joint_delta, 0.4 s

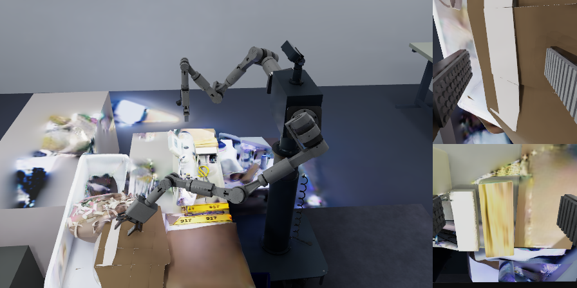R joints -60 80 118 -106 18 140 -3, 460 -411 213, 2 -1 -100, 2 -100 1, 81. L joints 32 87 -71 -42 -18 54 62, 774 359 113, 63 -3 -78, -77 4 -63, 57. Camera 495 1561 1365, -9 -82 -56, -99 11 0

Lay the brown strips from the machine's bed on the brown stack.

L529455453310469757395502
